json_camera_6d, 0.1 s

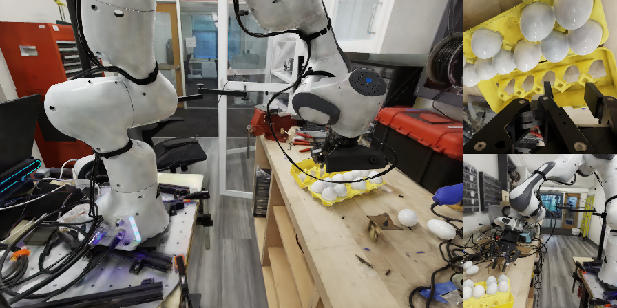R 314 33 721, 15 50 85, -99 8 13, 40. Camera 467, 2 -90 -44
{"arm": {"position": [0.314, 0.033, 0.721], "rotation": [-0.002, 0.862, -0.508, -0.988, 0.076, 0.134], "gripper": 0.040}}

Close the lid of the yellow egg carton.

{"arm": {"position": [0.303, 0.013, 0.742], "rotation": [0.080, 0.709, -0.700, -0.983, 0.173, 0.063], "gripper": 0.033}}
